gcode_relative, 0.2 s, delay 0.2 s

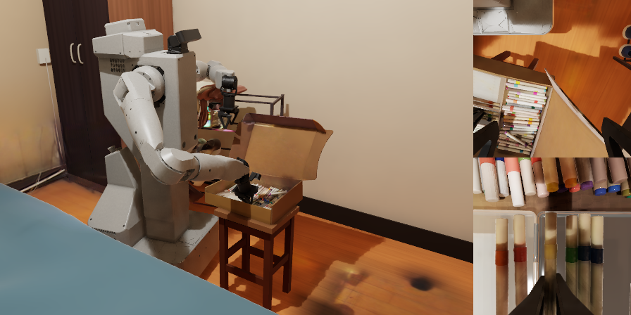R 421 11 21, 11 38 -92, 96 -27 0, 10. L 219 268 301, -3 -4 -100, 0 100 -4, 89. Camera 973 -1649 877, -33 88 -34, 94 35 0

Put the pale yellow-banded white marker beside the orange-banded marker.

T1 G91 G1 X-20.7 Y5.9 Z7.8 A-0.1 B-0.6 C-0.3 S0.0
T2 G91 G1 X0.0 Y0.0 Z0.0 A0.0 B0.0 C0.0 S88.9
